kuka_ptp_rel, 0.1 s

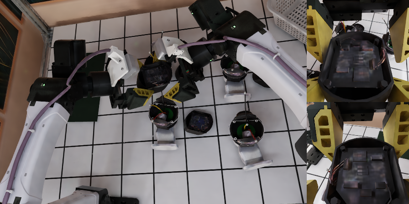R joints 38 123 122 -58 -60 -54, 302 111 253, -33 84 -42, 94 35 -4, 91. L joints -3 75 68 -48 53 48, 293 153 257, 30 -81 -50, -94 -35 0, 60. Camera -10 -20 877, 36 22 -91, 8 -98 -20

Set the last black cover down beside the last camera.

R: PTP_REL {A1 0.04, A2 -0.17, A3 -0.17, A4 0.24, A5 0.05, A6 0.08}
R: GRIP(92.1)
L: GRIP(40.8)
